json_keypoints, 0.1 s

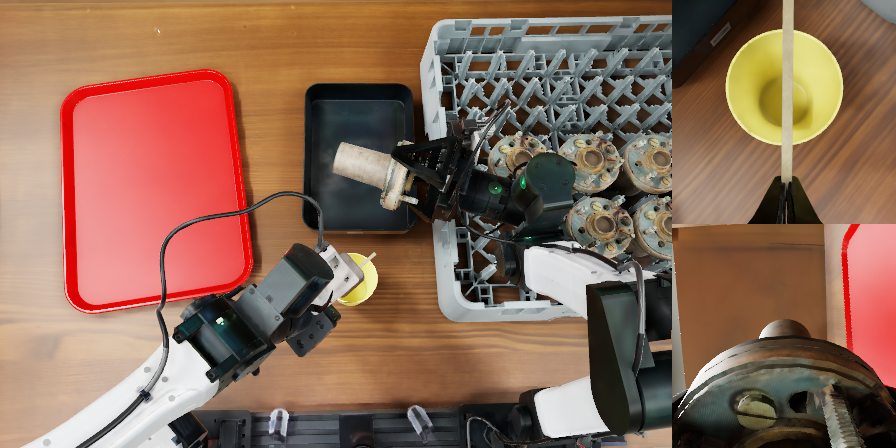R 336 -62 210, 33 94 -2, -3 0 -100, 93. L 178 47 125, 30 -39 -87, -78 -62 1, 4. Camera 42 30 909, 30 -1 -95, -3 -100 0
{"right": {"points": [296.1, -175.5, 212.3, 337.4, -61.9, 267.0, 333.6, -62.4, 154.0]}, "left": {"points": [142.2, 93.1, 229.5, 169.0, 39.1, 125.1, 187.4, 53.9, 124.9]}}

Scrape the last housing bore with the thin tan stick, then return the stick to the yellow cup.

{"right": {"points": [296.1, -175.5, 212.3, 336.7, -62.0, 246.7, 334.3, -62.3, 174.3]}, "left": {"points": [141.2, 89.4, 226.2, 172.1, 37.7, 122.0, 187.3, 50.7, 121.9]}}
